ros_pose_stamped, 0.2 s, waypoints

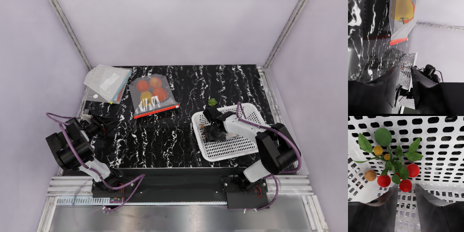R 235 -141 33, 17 2 -99, -98 -11 -17, 30. L 295 321 103, 75 -62 -24, 19 -14 97, 26. Camera -176 13 948, 51 1 -86, 0 -100 -1
right_pose: {position: {x: 0.2351, y: -0.1413, z: 0.0327}, orientation: {x: -0.741, y: 0.666, z: -0.057, w: 0.063}}
right_gripper: {position: 0.0299}
left_pose: {position: {x: 0.2947, y: 0.3205, z: 0.1031}, orientation: {x: 0.707, y: 0.342, z: 0.260, w: 0.561}}
left_gripper: {position: 0.0261}

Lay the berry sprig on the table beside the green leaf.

right_pose: {position: {x: 0.2374, y: -0.1409, z: 0.0369}, orientation: {x: -0.743, y: 0.664, z: -0.060, w: 0.065}}
right_gripper: {position: 0.0267}
left_pose: {position: {x: 0.2944, y: 0.3202, z: 0.1033}, orientation: {x: 0.707, y: 0.344, z: 0.259, w: 0.561}}
